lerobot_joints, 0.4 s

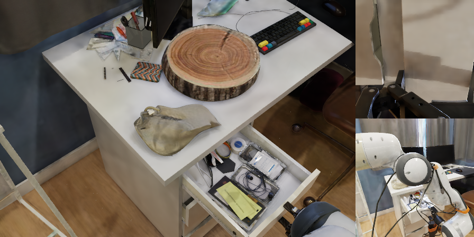R joints -19 86 -7 -77 86 80 -72, 550 38 -115, 23 97 1, 0 -1 100, 88. Camera -54 -10 950, 52 38 -77, 59 -81 0
{"j1.pos": -19.3, "j2.pos": 85.5, "j3.pos": -7.0, "j4.pos": -76.8, "j5.pos": 85.5, "j6.pos": 80.3, "j7.pos": -72.1, "grip.pos": 100}

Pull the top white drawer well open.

{"j1.pos": -19.8, "j2.pos": 85.3, "j3.pos": -7.5, "j4.pos": -76.5, "j5.pos": 84.1, "j6.pos": 80.2, "j7.pos": -71.8, "grip.pos": 100}
